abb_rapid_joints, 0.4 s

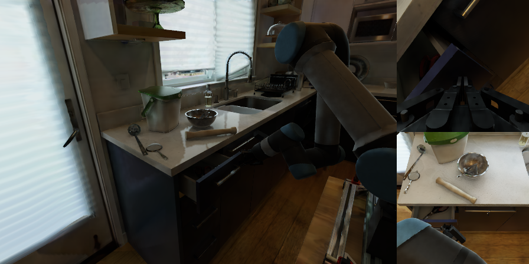R joints -209 -38 138 -230 -70 26, 536 -52 -72, 69 0 -72, -54 -67 -52, 1. Camera 156 657 393, 63 -68 -36, -74 -67 -2
MoveAbsJ [-209.3,-38.4,138.1,-229.9,-70.1,26.2], vmax, fine, tool0;
g_MoveTo 1.0;

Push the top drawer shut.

MoveAbsJ [-205.2,-28.6,122.6,-239.2,-68.6,34.0], vmax, fine, tool0;
g_MoveTo 0.1;
